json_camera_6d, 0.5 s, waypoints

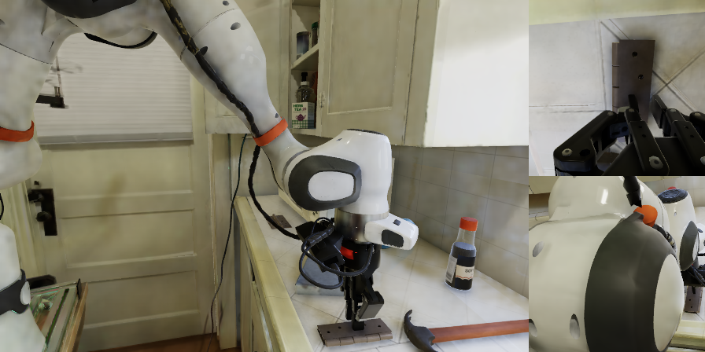R 168 266 485, 1 98 18, -12 -17 98, 24. Camera 366, 0 -98 -19
{"arm": {"position": [0.168, 0.266, 0.485], "rotation": [-0.993, 0.031, -0.118, -0.122, -0.174, 0.977], "gripper": 0.024}}

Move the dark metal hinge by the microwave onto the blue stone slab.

{"arm": {"position": [0.163, 0.236, 0.469], "rotation": [-0.992, 0.025, -0.122, -0.124, -0.206, 0.971], "gripper": 0.044}}
